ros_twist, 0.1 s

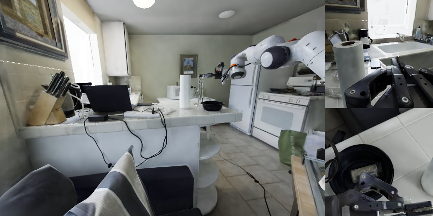R 759 -414 272, 89 46 -1, 46 -89 -1, 5. Camera 228 683 251, 66 -71 -22, -74 -67 -4

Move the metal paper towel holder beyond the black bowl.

twist: {linear: {x: 0.002, y: -0.004, z: -0.037}, angular: {x: 0.00, y: 0.00, z: 0.00}}
gripper: {position: 0.000}
